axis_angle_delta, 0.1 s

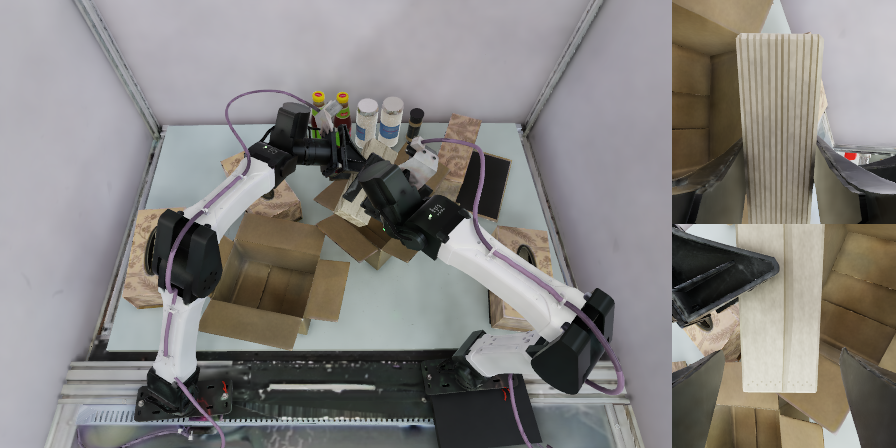R 320 -121 266, 84 -1 -55, -32 -82 -47, 84. L 411 -116 233, 14 -93 -34, -38 -37 85, 42. Camera -139 -14 951, 50 -3 -86, -8 -100 -1

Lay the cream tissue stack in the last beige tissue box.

right position: 0.4 -0.2 -0.1; rotation: 0.04 -0.40 -0.91 1.6; gripper: 8.5
left position: 0.0 0.0 0.0; gripper: 3.2
